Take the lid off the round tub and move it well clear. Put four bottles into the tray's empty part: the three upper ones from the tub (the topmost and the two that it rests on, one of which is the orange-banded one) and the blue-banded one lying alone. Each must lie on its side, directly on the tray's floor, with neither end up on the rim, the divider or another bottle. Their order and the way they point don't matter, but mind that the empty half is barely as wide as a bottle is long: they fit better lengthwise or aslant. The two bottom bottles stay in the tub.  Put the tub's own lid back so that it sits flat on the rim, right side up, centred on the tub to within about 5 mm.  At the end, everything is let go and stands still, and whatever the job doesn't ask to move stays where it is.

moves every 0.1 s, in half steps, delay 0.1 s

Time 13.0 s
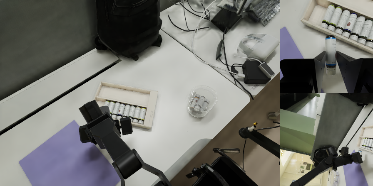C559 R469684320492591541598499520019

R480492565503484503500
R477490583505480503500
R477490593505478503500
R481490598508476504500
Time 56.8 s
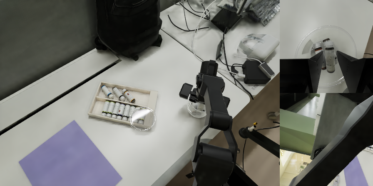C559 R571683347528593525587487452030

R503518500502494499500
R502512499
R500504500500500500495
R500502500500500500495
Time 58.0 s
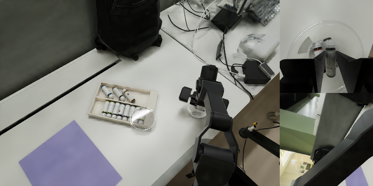C559 R571686347527592527589487456020

R495384504
R497384503
R498432501
R500476503
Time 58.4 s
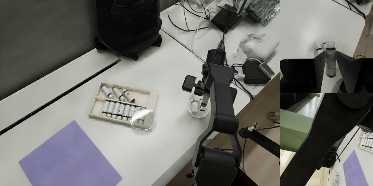C559 R571665348527592527589487456020

hold
hold
hold
hold
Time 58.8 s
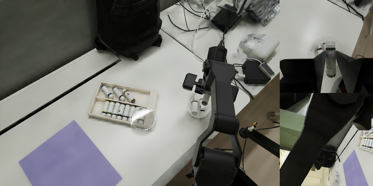C559 R571664348527593527589487456020

R486502508500492500500
R446514525497474503500
R392530548495448507500
R342542563495424507500
R309548559496410508500
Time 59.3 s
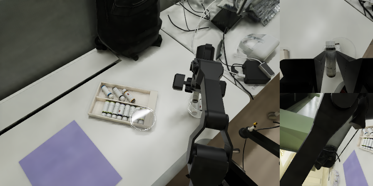C559 R561667352520593530595488471020

R291552547498406510500
R290548530499408508500
R311542514501416507500
R349532504501434507500
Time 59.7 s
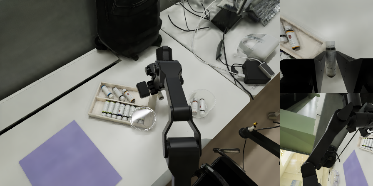C559 R516678362491594532591495540020

R406520498501460504500
R463508499501484502500
R493504498
hold
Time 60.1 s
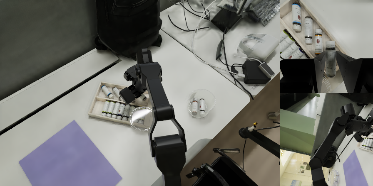C559 R500681362481594529579498562020

hold
hold
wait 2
R500512500
R500524500
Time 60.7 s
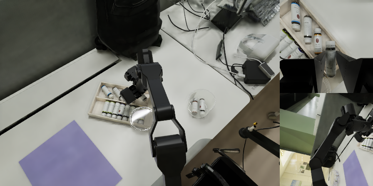C559 R500682361481594529579498561020

R498530501497500500500
R498532501
R498530501
R500524500
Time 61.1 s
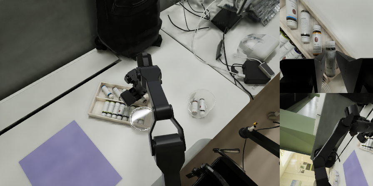C559 R500687362481594527579498561020

R500516500
R500510500
R500506500499500498514
R500502500499500498511
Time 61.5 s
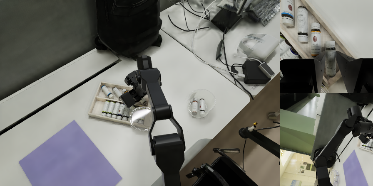C559 R500690362481594527579498562022

R503500500500500500507
hold
hold
hold
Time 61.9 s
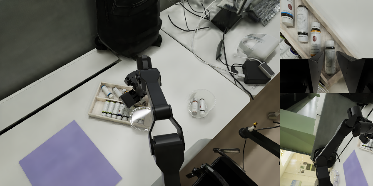C559 R500691361481594527579498562029

hold
R499458498
R500416497
R500434500
R500476500
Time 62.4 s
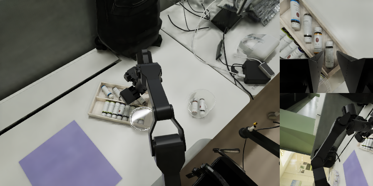C559 R500683361481594527579499562029

R500506500
R500504497
hold
hold
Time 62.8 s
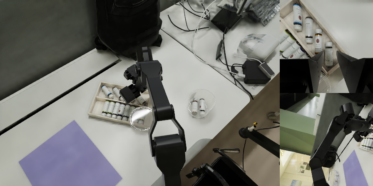C559 R500680361481594527579498562029

hold
hold
R500500500502502499500
R500500500500506500500
R499500498500510503500
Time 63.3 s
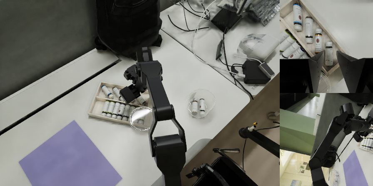C559 R500680361481594528579498561029

R495498497501516504500
R496500495501520504500
R497500493501526507500
R496498488501530507500
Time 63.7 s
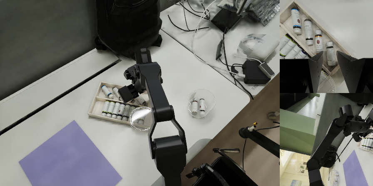C559 R499680361482594530584500554029

R496498485502534509500
R497498484503536510500
R496500483503540513500
R494498479503542516500
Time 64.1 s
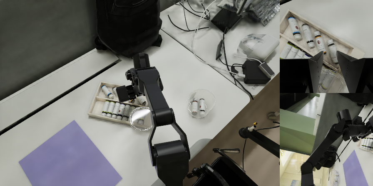C559 R498679358484592536595505530029

R497500474503544516500
R496502470504546517500
R499500467503548520500
R498500463505550522500
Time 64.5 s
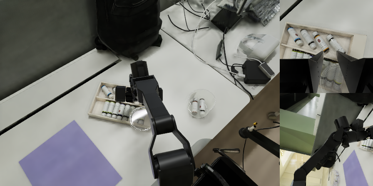C559 R498679353486590542599515500029

R501500460506550523500
R502502458507548525500
R502504455506548526500
R504504451506548526500
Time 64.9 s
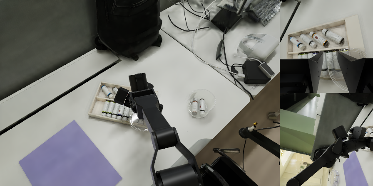C559 R498679345488586550590531468029

R504504448507546528500
R507504448508544529500
R507504448507544531500
R507502448507542531500
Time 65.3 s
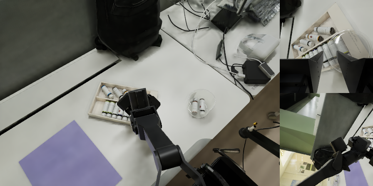C559 R499679335490581558568548445029

R509506447505540529500
R511506450506536526500
R511504453506534526500
R510504456506530523500
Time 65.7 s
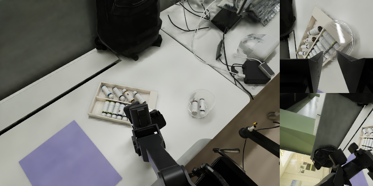C559 R501679325491576564540561432029

R510506458505526522500
R508506462503522520500
R506502469504520517500
R506502475504516515500
